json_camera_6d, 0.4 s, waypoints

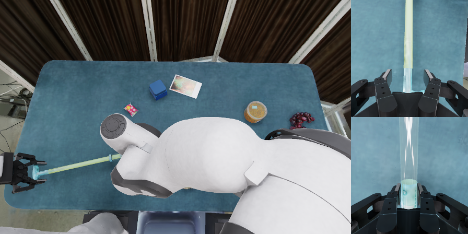R -160 141 808, -1 36 93, 22 91 -35, 25. L -513 212 768, 48 22 85, 22 91 -36, 55. Camera 864, 1 -36 -93
{"right": {"position": [-0.160, 0.141, 0.808], "rotation": [0.975, -0.203, 0.090, 0.222, 0.910, -0.349], "gripper": 0.025}, "left": {"position": [-0.513, 0.212, 0.768], "rotation": [0.850, -0.360, -0.384, 0.222, 0.907, -0.358], "gripper": 0.055}}

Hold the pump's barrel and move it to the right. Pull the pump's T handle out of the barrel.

{"right": {"position": [-0.157, 0.140, 0.808], "rotation": [0.976, -0.198, 0.088, 0.216, 0.911, -0.351], "gripper": 0.000}, "left": {"position": [-0.511, 0.179, 0.688], "rotation": [0.852, -0.350, -0.390, 0.216, 0.912, -0.348], "gripper": 0.055}}
